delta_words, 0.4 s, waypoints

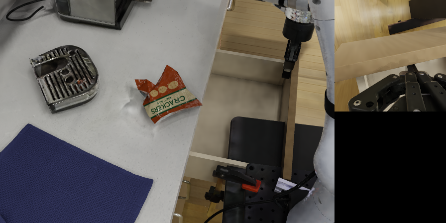R 330 829 812, -5 97 -24, -34 -24 -91, 0. Camera 968, 0 77 63, 100 0 0

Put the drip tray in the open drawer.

R left 101 up 144 near 31 tipnear 2 ccw 2 tipright 2 close 1
